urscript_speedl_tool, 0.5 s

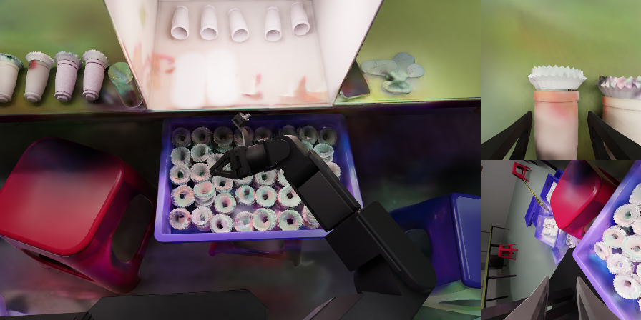R -32 720 310, -86 51 -8, 43 79 45, 29. L -664 714 567, -9 81 58, 99 0 15, 61. Camera 750, 3 91 42, 100 -3 0

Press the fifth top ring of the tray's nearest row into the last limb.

speedl(in_tool([0.000, 0.000, 0.000, 0.00, 0.00, 0.00]), a=5) # right
rq_move(179) # right
speedl(in_tool([0.007, 0.000, -0.025, 0.00, 0.01, 0.01]), a=5) # left
rq_move(97) # left
